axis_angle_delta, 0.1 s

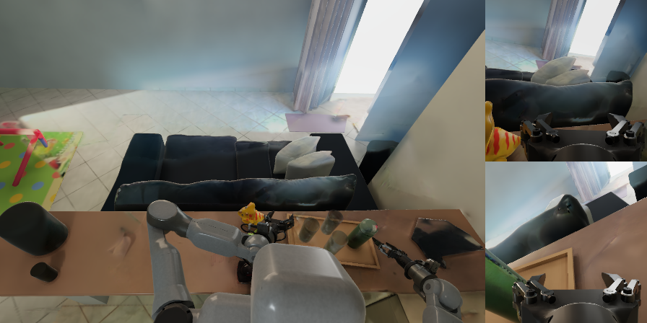R 438 -587 56, 82 21 -52, -2 -91 -41, 89. L 473 -110 176, 81 -40 -43, -27 -90 34, 88. Camera -48 57 1104, 66 3 -75, 8 -100 3

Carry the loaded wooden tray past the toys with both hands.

right position: 0.0 0.0 0.0; rotation: 0.48 0.87 -0.12 0.1; gripper: 8.9
left position: 0.0 -0.8 -3.0; rotation: -0.17 0.47 0.86 3.9; gripper: 8.9
